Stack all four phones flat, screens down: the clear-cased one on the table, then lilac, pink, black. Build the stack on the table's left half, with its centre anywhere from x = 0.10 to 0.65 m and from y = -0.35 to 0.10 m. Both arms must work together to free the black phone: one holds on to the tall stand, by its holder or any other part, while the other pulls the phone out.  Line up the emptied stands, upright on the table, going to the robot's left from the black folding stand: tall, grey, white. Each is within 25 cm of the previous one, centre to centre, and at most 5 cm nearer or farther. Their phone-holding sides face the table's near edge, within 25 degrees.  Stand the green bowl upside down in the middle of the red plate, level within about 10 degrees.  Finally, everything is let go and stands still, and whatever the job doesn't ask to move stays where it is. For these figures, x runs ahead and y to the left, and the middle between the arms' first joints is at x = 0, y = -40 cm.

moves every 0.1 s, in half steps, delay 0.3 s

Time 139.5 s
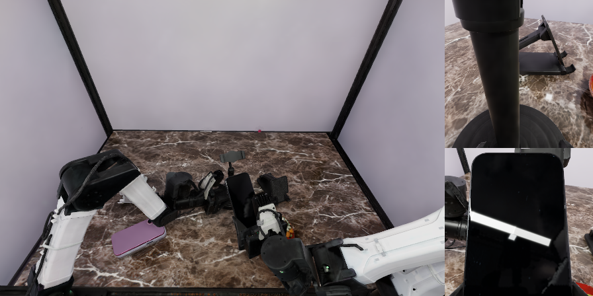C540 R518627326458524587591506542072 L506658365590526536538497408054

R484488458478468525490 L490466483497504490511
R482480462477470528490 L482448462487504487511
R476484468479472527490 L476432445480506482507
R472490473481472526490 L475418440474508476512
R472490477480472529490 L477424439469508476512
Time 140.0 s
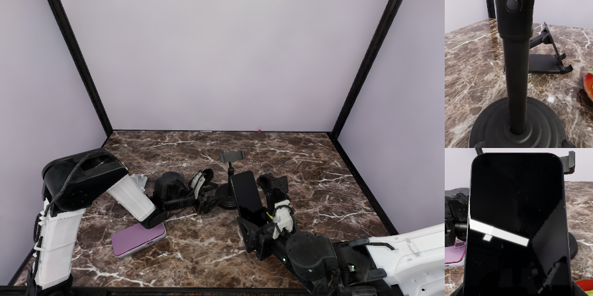C540 R519619322445521581583525550072 L501653363590523537539496408064

R473484482481474530490 L478446443468510482508
R471468487481474537490 L477446442460512484512
R467458487480474545490 L476442437453514484511
R464452491481472549490 L473438437447518485515
R461448493481472554490 L474436438444518485508
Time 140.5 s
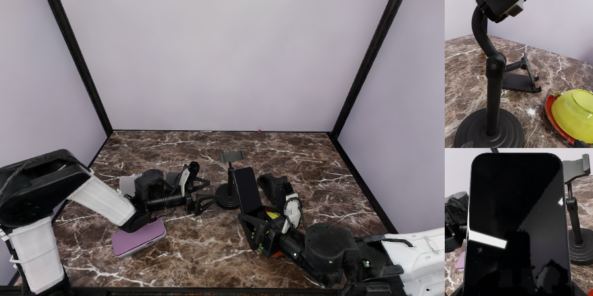C540 R518613321434516574572544554072 L495635352594512531533475409083

R460448496482470555490 L479444445442520489506
R460446496483470557490 L478452452438520493500
R463462489487472545490 L481480469449516500500
R463468489488470542490 L486472476450516502500
R463472492491468543490 L490458480451516499500
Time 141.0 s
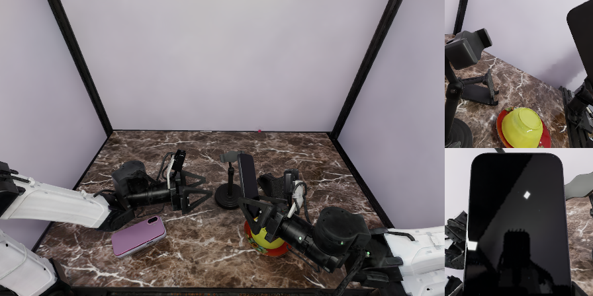C540 R516603324428501569552567553072 L491617341598505517517449416094

R465478493492472537490 L494456487460514499500
R468480494492472537490 L498436489462514495500
R469480488492470537490 L501440490460512496500
R472478492493470539490 L505442492461512498500
R474484488495472531490 L502458496471508499500
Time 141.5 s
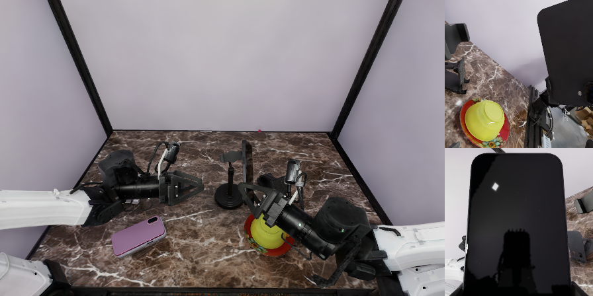C540 R514599327425490566536578552072 L489609337600504508509432427094

R475488482498472527490 L504466500474508499500
R479490480498472524490 L505474501477506500500
R480492482499474522490 L509470504478506499500
R481496484499476517490 L509468504483504499500
R480498482499476514490 L509472504485504498500
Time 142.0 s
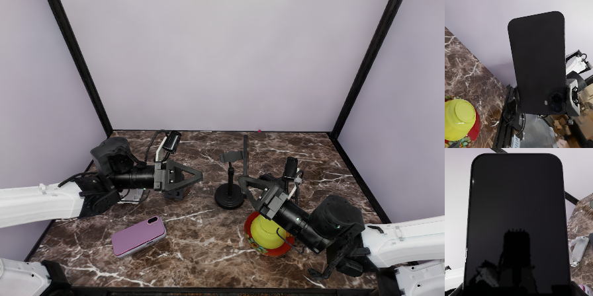C540 R513597329424480562519584551072 L490600335600502502503421439094

R480498482501476513490 L509478504486504499500
R480502482500478512490 L508480502487504498500
R480506482500478512490 L509478504490504499500
R481504481501478509490 L511480503490504499500
R481504481501480506490 L509484504493502500500
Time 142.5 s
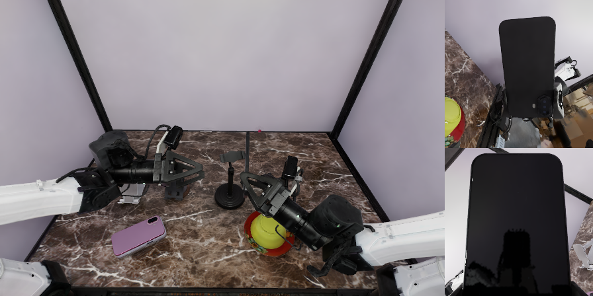C540 R513596330424474560510586550072 L491595335600500500500416446094

R481504481502480503490 L508490505
R480504479502482503490 L507498508
R479508477501482502490 L507498508
R481508481503484501490 L507498508
R485506483502486499490 L507498508
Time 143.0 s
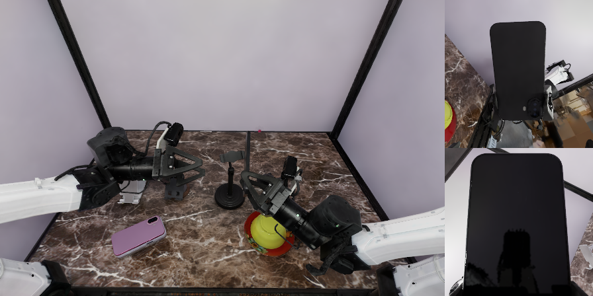C540 R513595330424471558505587550072 L491593335600499499498414449094

R490500487503490501490 L507500508
R496498493 L506504506
L504508502
L501506502
hold
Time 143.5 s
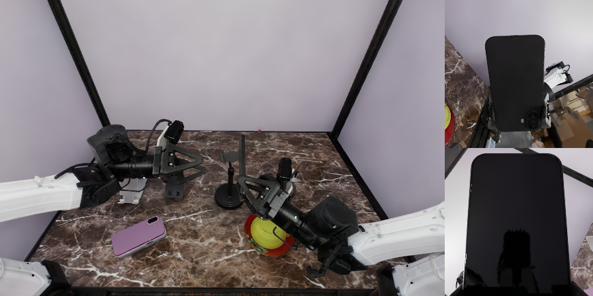C540 R511596328420470552501586551072 L492592335600499499498414449094

R502502503
R502502503
R502502503
R502502503
hold
L531496498
L560496494501502502500
L568496496
L566498500
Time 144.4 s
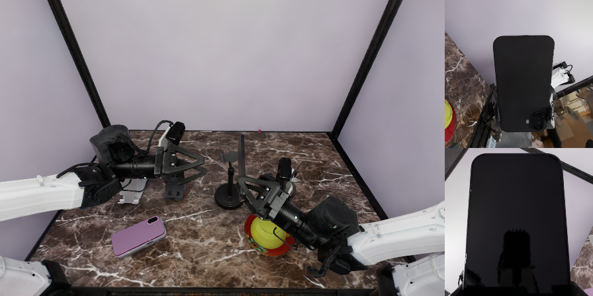C540 R511596328420470552501586551072 L494593335600500497499413450094

L554500507504492502500
L551498507504490502500
L542498507505492501500
L533500508504492500500
L527502510503492501500
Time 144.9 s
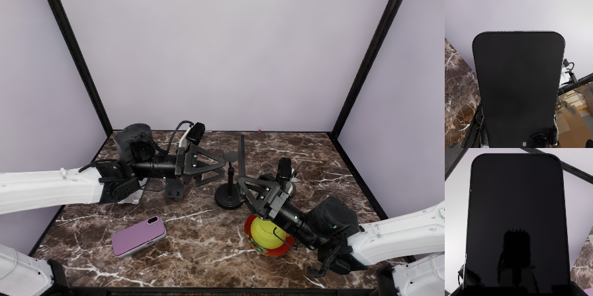C540 R511596328420470552501586551072 L506592333600501494498413451094

L524500509503492501500
L523496507504494500500
L520496506503494498500
L520500506504494500500
L519500505504494500500
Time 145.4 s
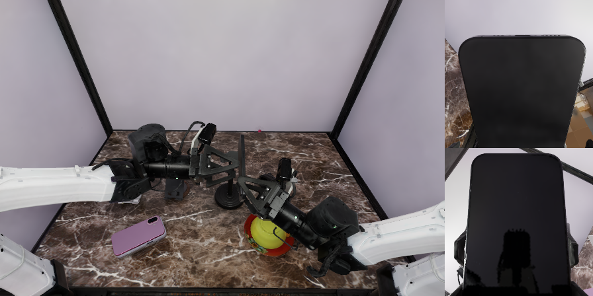C540 R511596328420470552501586551072 L512592333600502495499413451094

L515496505503494498500
L509494506505494497500
L504496507503494498500
L503494505503494498500
L503494505505496497500
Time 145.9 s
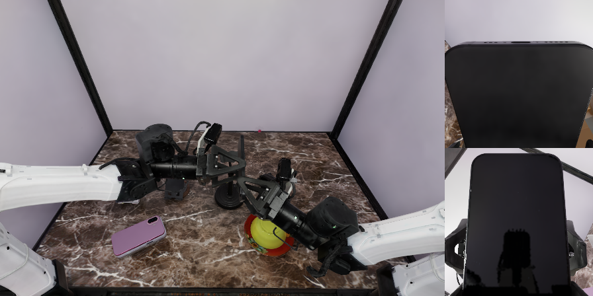C540 R511597328420471552501586551072 L514593333600502495500413451094

L503494505505496497500
L502494503505496497500
L501492502
L501492502
L500494500503500498460
